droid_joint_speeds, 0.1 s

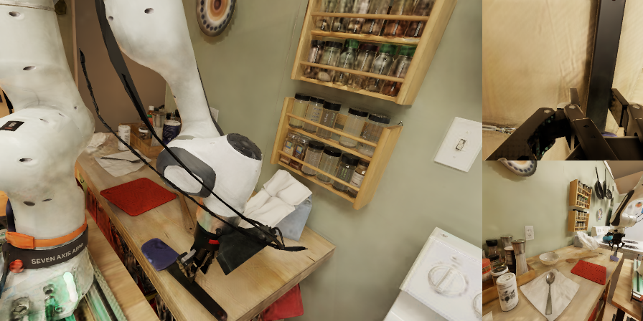R joints -32 -11 -9 -169 13 152 -149, 231 -181 43, -1 16 -99, -100 -8 -1, 36. Camera -83 -518 522, 69 62 -37, 71 -68 19

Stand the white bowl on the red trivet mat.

[0.21, -0.21, 0.48, 0.01, 0.34, -0.31, 1.06, 0.59]
